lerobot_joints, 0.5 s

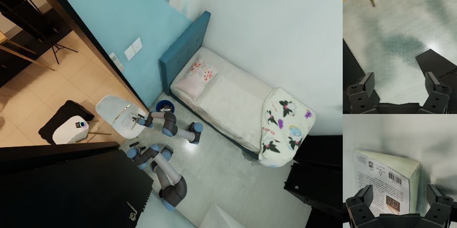R joints -160 -39 84 -170 -96 98, 632 287 471, 53 23 -82, -75 -33 -58, 70. L joints -191 -126 122 -85 -90 19, 233 403 757, 0 0 -100, -29 -96 0, 66. Camera 113 84 1964, 17 -15 -97, -65 -76 1
{"right_j1.pos": -160.2, "right_j2.pos": -38.8, "right_j3.pos": 84.4, "right_j4.pos": -170.3, "right_j5.pos": -95.8, "right_j6.pos": 98.0, "right_grip.pos": 82, "left_j1.pos": -190.8, "left_j2.pos": -126.4, "left_j3.pos": 121.5, "left_j4.pos": -85.2, "left_j5.pos": -89.9, "left_j6.pos": 19.5, "left_grip.pos": 77}

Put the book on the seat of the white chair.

{"right_j1.pos": -159.4, "right_j2.pos": -52.8, "right_j3.pos": 92.3, "right_j4.pos": -164.0, "right_j5.pos": -96.3, "right_j6.pos": 98.7, "right_grip.pos": 83, "left_j1.pos": -190.8, "left_j2.pos": -126.4, "left_j3.pos": 121.5, "left_j4.pos": -85.2, "left_j5.pos": -89.9, "left_j6.pos": 19.5, "left_grip.pos": 77}
